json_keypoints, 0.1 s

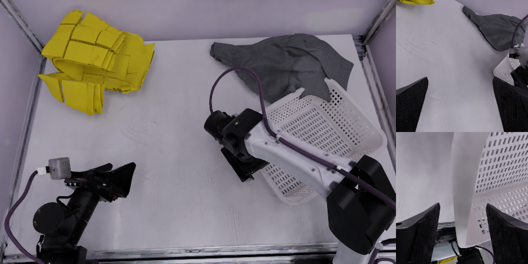R 263 -133 82, 15 -31 -94, 46 -82 34, 62. L 255 230 166, 94 -33 -12, -19 -77 61, 88. Camera 35 32 856, 40 0 -92, -3 -100 -1
{"right": {"points": [245.3, -96.3, 195.1, 243.9, -99.1, 68.3, 282.0, -166.7, 96.1]}, "left": {"points": [142.4, 269.5, 180.4, 244.2, 188.2, 198.8, 265.2, 271.2, 133.1]}}

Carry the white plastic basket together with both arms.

{"right": {"points": [239.7, -90.6, 234.8, 238.1, -91.7, 107.7, 276.6, -160.8, 135.5]}, "left": {"points": [142.6, 261.8, 183.3, 247.3, 190.1, 192.1, 262.1, 255.2, 140.3]}}
